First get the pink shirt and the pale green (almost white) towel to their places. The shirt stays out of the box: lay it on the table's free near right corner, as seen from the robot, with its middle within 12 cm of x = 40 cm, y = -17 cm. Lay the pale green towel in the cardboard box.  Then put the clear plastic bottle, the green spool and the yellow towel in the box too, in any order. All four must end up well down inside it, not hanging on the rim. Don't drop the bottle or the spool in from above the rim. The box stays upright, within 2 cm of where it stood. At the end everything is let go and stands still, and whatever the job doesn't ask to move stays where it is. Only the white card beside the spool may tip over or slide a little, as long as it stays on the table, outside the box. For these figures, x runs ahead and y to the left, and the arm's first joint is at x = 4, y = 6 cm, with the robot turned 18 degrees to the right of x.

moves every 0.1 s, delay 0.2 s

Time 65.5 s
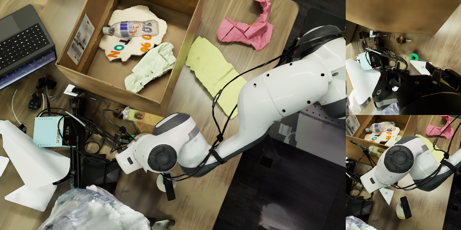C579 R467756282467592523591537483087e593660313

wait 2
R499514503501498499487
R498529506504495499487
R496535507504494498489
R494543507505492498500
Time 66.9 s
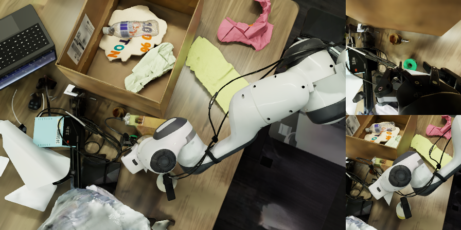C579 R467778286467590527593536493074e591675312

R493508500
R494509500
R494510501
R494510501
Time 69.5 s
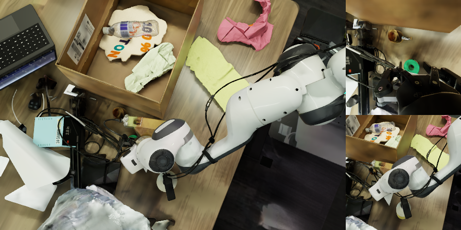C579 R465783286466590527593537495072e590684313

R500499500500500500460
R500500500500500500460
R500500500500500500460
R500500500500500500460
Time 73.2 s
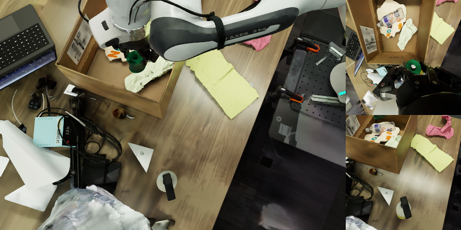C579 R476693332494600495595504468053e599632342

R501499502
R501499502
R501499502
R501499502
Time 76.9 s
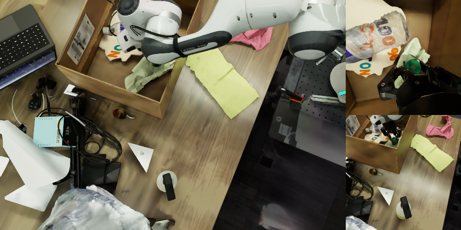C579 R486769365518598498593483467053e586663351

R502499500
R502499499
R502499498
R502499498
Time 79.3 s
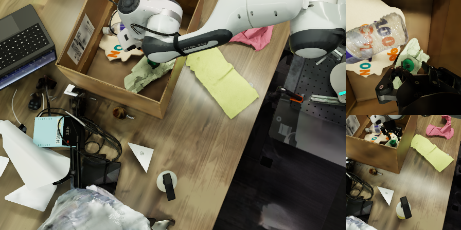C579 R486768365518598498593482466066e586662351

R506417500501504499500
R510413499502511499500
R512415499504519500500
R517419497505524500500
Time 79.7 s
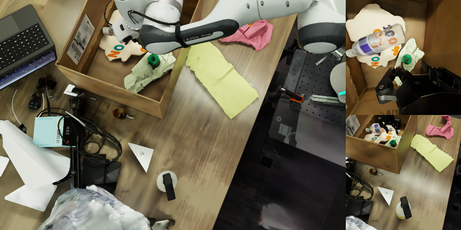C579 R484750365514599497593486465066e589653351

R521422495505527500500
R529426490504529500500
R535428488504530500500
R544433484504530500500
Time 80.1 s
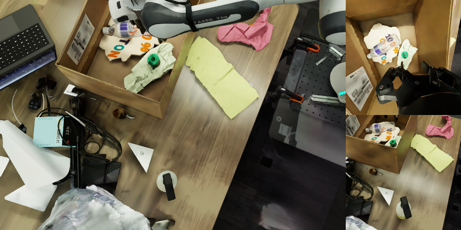C579 R485725365510600498584491447066e596638350

R551435481503530501500
R560441478503530501500
R565445476502530502500
R568450476503529503500
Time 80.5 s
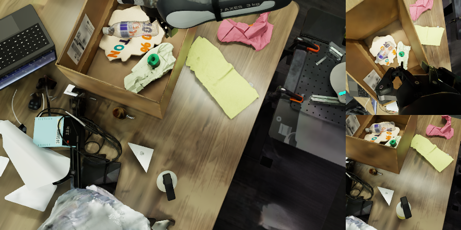C579 R493704361506600499566495425066e608622346

R570454476503528503500
R571457477504528504500
R571458478504528504500
R551471487504520504500
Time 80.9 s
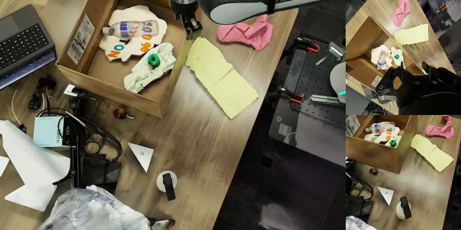C579 R511688353504600497544495410066e627608344

R531483496504513503500
R513495503504507502500
R501502507504505501500
R495503507504504500500
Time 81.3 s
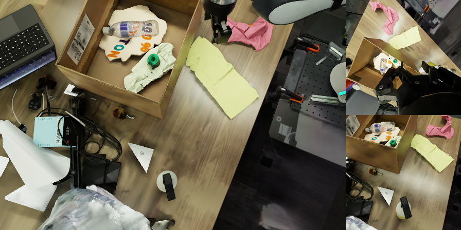C579 R527679347501600497528497404066e645600345

R493501507504503500500
R493499506503502500500
R493498504
R494498503
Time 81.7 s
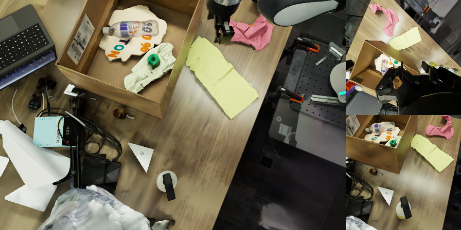C579 R528680348500600498525498403066e647599346

R494497502
R496498501
R498498500
hold
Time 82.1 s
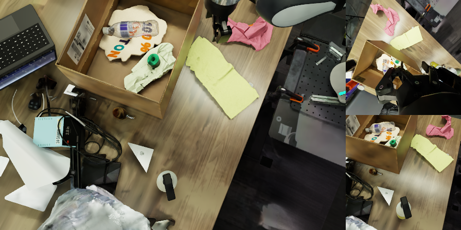C579 R527680348500600500524500403066e646600346

R502499500
R503499500
R504500500
R504500500
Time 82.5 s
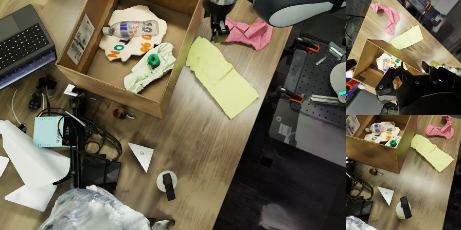C579 R525679349499600500524500403066e645600345

R503500499
R502499499
hold
hold
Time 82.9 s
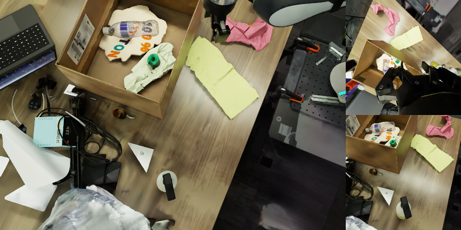C579 R526680349500600500524500403066e645600345

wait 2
R500503499500501500500e501500500
R498512498500504500500e498500499
R496525497500509501500e494501499
R493543495500515501500e489503497
R491560493500521501500e484504497
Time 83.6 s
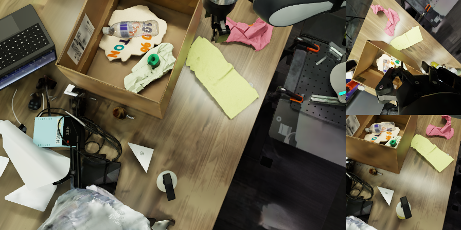C579 R526680349501600500523500403066e645600345

R491575492500526502500e480506496
R493585491500529502500e477508496
R497591490500532502500e475509496
R503594490499535502500e474510496
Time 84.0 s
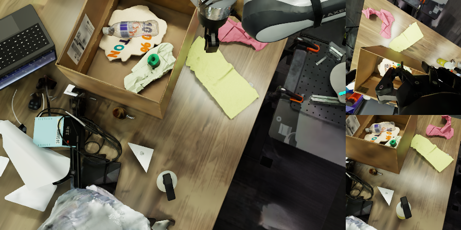C579 R524695347502600501504501400066e640601344

R510594492499537503500e475511497
R516591493498538503500e476511498
R522587493498537503500e477511500
R525580494497536503500e479511500
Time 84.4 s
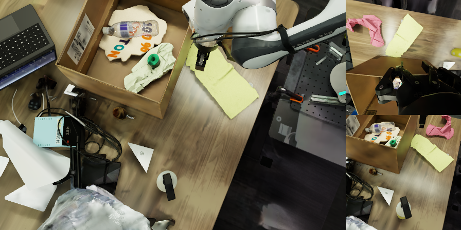C579 R525719345503600503476503403066e633604342

R527571494497534503500e481510501
R528561495497531503500e484509501
R526550496498527503500e487508502
R522538497498522503500e491506502
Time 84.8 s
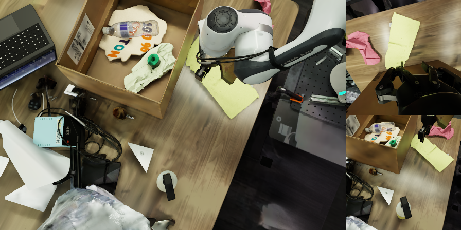C579 R532746344503600502441503419066e625608341

R516525497498516503500e495503503
R509514498498510503500e499501503
R505506498498507503500
R503502499498505503500
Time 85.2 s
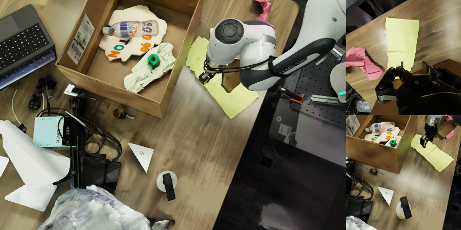C579 R538757343503600502427504431066e621611341

R502502499498504503500
R503502499498503503500
R503502499498503503500
R504501499498503502500
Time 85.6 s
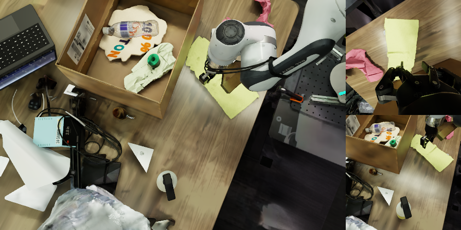C579 R538758343502600502426503433066e621611341

R503500499
R502498499
R501497499
R501497499
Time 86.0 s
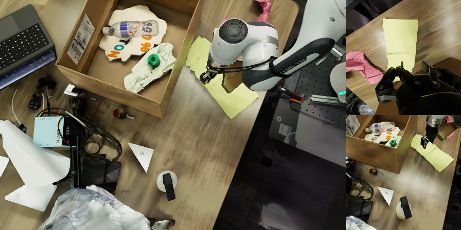C579 R539759343501600500424501435066e621611342

R500497499
hold
hold
hold
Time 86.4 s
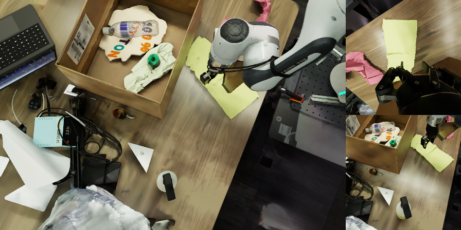C579 R539759343500600500424500435066e621611342

hold
hold
R500516500500499499521
R500531499500498499521
R499545499500497499519
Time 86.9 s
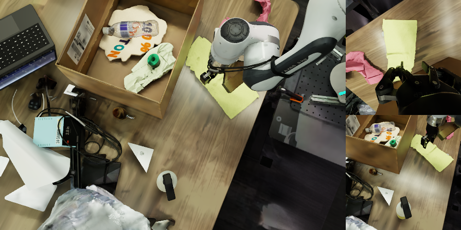C579 R539758343500600500424500435067e621611342

R497545500501497500509
R495546501501497500500
R493541501500497500500
R491536501500497500500
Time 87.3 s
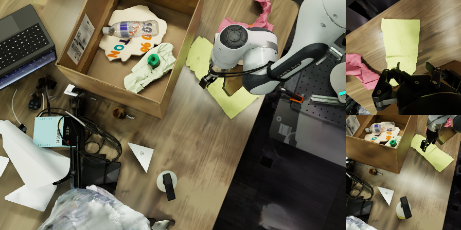C579 R541765342501600500424501435087e617613341

R489530501500497501500
R489527502500497501500
R489524502
R490521502
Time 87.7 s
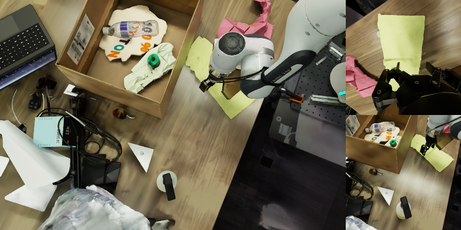C579 R542775342501600500424501435087e611619341

R490519502
R491518501
R491518501
R491519501
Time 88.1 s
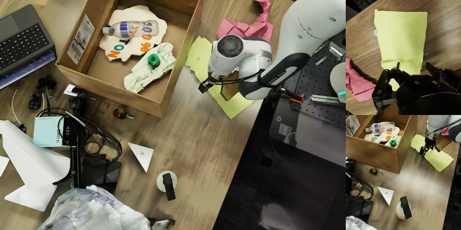C579 R541779342501600500424501434087e608622341

R491516501
R491513502
R492511502
R492509502
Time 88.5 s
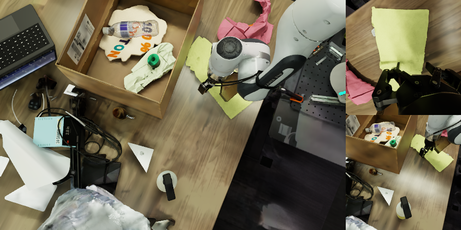C579 R541782342501600500424501434087e606623341

R492508502
R492508501
R493508501
R495506501
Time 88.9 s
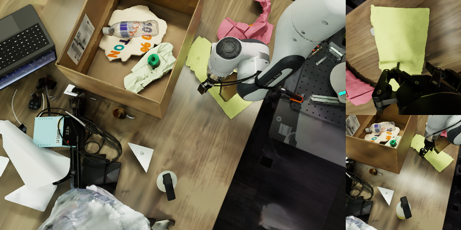C579 R540783342501600500425501434087e605624341

R497504500
hold
hold
R501498500
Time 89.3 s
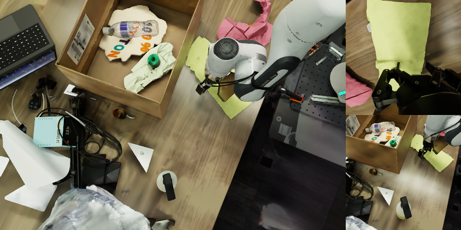C579 R539785342501600500426501433087e604626341

R502498500
R502498500
R502498500
R502498500
R502498500
R502498500
R502498500
R502498500500500500460
R502498500500500500460
R502498500500500500460
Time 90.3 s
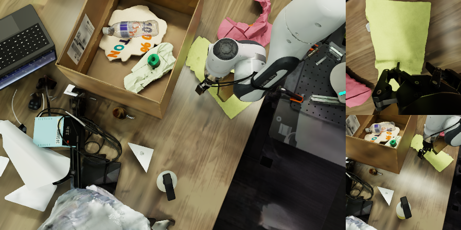C579 R539785342501600500426501433086e604626341

R502498500500500500460
R502499500500500500460
R503501500500500499460
R503503500500500499460
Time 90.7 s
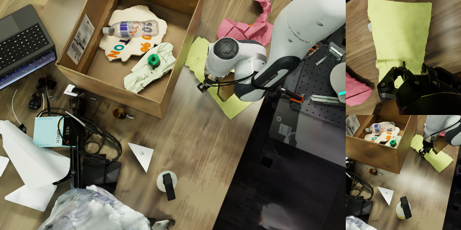C579 R538784342500600500426500433054e604626341

R502503500500500499466
R502502501500500499476
R501502501500500499486
R500502501500500500491
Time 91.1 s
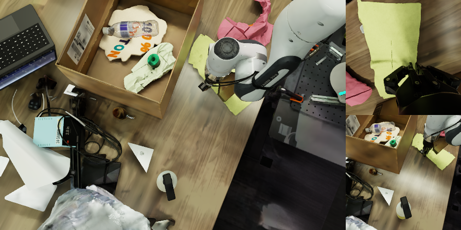C579 R539784342500600500426500433011e604625341

R499501500500500500491
R499501500500500500491
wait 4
R498478500
R498455500
R498432500
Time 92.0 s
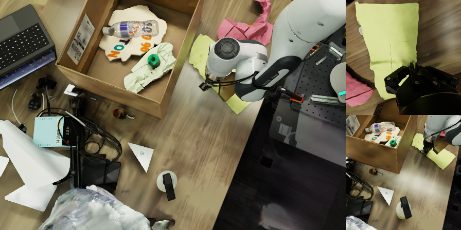C579 R539784342501600500426500433009e605625341

R500414501
R504429501
R507428500501501500491
R509428500501502500491
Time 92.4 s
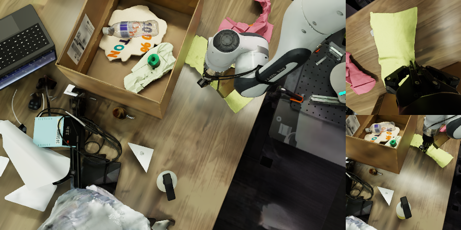C579 R536771342500600499426499433009e612618342

R506423501502505500491
R504415501502508500491
R503411502502510500491
R502411502503511500491
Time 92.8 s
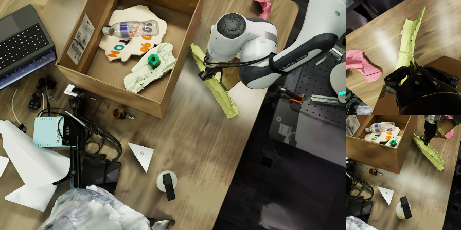C579 R536752342500600498424498435009e624609342

R500411503503512500491
R498413504503512500491
R497415505503512501491
R496416505503512501491
